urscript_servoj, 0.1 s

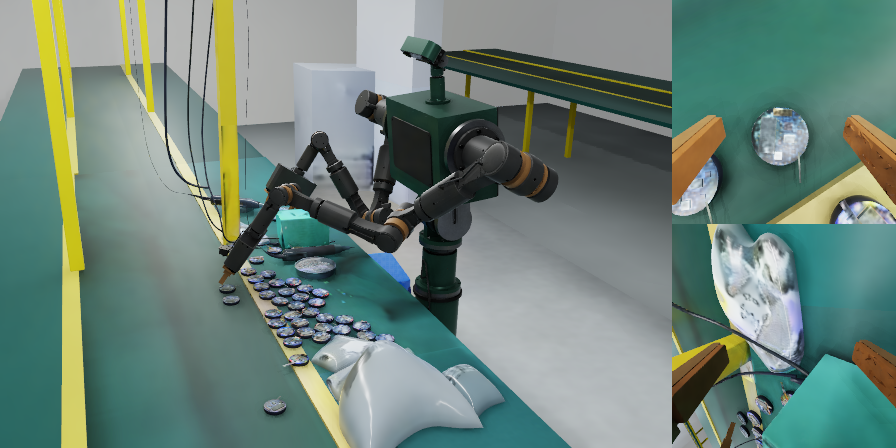R joints 120 -115 90 132 -29 -119 -108, 353 -428 82, 55 0 -83, -83 2 -55, 72. L joints -125 -135 121 -55 25 72 -17, 587 -82 43, 47 -29 -84, -51 -86 1, 64. Camera 921 1670 832, -33 -88 -34, -94 35 0
servoj([2.0965, -2.0143, 1.5645, 2.3076, -0.5029, -2.0710, -1.8859]) # right
rq_move(0) # right
servoj([-2.1732, -2.3494, 2.1108, -0.9629, 0.4433, 1.2590, -0.2912]) # left
rq_move(27) # left

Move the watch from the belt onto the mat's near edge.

servoj([2.0978, -2.0100, 1.5693, 2.3111, -0.4984, -2.0742, -1.8889]) # right
rq_move(4) # right
servoj([-2.1663, -2.3452, 2.1122, -0.9543, 0.4475, 1.2492, -0.2964]) # left
rq_move(26) # left
